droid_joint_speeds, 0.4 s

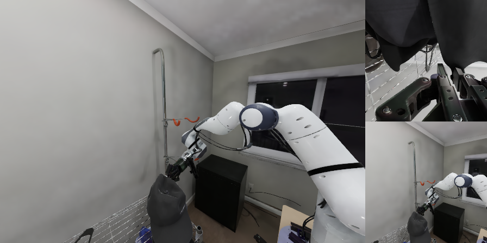R joints -1 36 0 -102 74 106 -39, 629 219 184, -1 93 -37, 11 37 92, 15. Camera 139 564 633, 70 -70 -16, -71 -71 0

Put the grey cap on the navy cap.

[-0.01, 0.00, 0.01, 0.00, -0.01, 0.01, -0.02, 1.00]
